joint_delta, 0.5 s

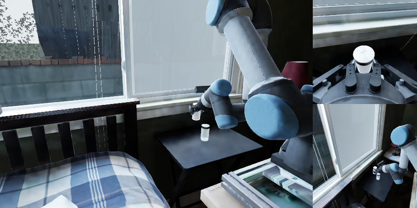R joints -191 -45 142 -237 -91 1, 520 34 30, 75 -16 -64, -21 -98 0, 40. Camera -247 606 365, 88 -38 -30, -40 -92 0

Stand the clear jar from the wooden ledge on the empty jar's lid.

R444548537419497504460
